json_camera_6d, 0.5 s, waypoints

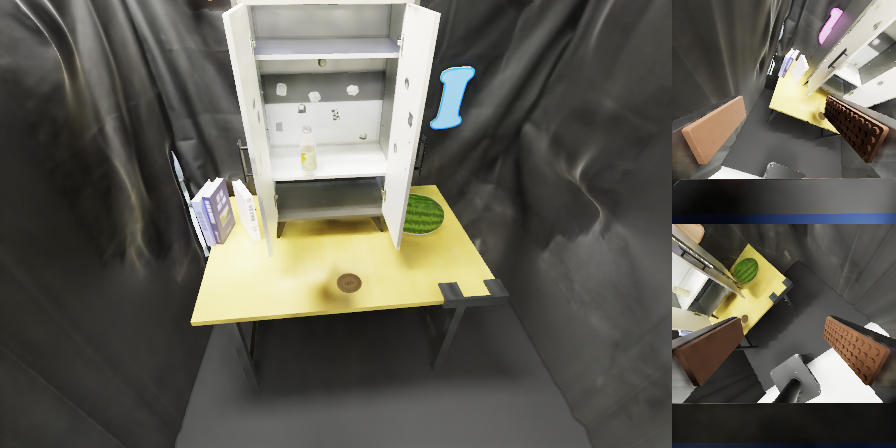R 511 71 351, 3 27 96, 78 60 -19, 75. L -527 33 415, -1 2 100, 88 -47 2, 75. Base. Camera 1009, 0 -77 -64
{"right": {"position": [0.511, 0.071, 0.351], "rotation": [0.626, -0.756, 0.193, 0.779, 0.596, -0.193], "gripper": 0.075}, "left": {"position": [-0.527, 0.033, 0.415], "rotation": [-0.470, -0.883, 0.008, 0.883, -0.470, 0.019], "gripper": 0.075}, "base": [0.000, 0.000, 0.000]}

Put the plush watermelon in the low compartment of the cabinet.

{"right": {"position": [0.512, 0.177, 0.437], "rotation": [0.628, -0.754, 0.194, 0.777, 0.597, -0.197], "gripper": 0.075}, "left": {"position": [-0.525, 0.136, 0.501], "rotation": [-0.477, -0.879, 0.005, 0.879, -0.477, 0.010], "gripper": 0.075}, "base": [0.000, 0.000, 0.000]}
